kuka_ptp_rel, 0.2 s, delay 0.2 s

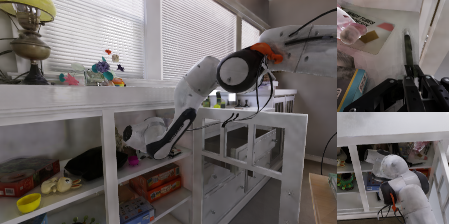R joints 2 75 0 -58 -63 109 -49, 720 -174 -374, -4 -84 -54, -100 5 0, 9. Camera 210 538 -28, 59 -80 -11, -81 -59 -1

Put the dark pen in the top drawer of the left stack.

PTP_REL {A1 0.29, A2 -6.38, A3 -0.09, A4 -10.40, A5 -1.09, A6 1.60, A7 3.76}
GRIP(0.0)
